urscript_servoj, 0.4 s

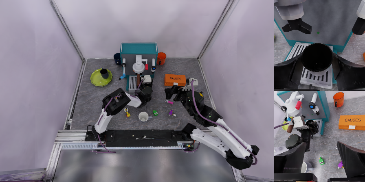R joints 43 35 48 -29 27 26, 217 -178 288, 93 27 -24, 19 -93 -31, 84. L joints -55 124 64 61 -62 1, 407 -10 118, 99 14 -1, 14 -99 -1, 64. Camera -171 29 951, 50 1 -87, 0 -100 -1
servoj([0.7574, 0.6127, 0.8449, -0.5137, 0.4766, 0.4582]) # right
rq_move(0) # right
servoj([-0.9529, 2.1658, 1.1094, 1.0593, -1.0889, 0.0148]) # left
rq_move(61) # left

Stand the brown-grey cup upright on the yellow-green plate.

servoj([-1.1046, 2.0247, 0.9651, 1.0957, -1.2526, 0.0405]) # left
rq_move(184) # left
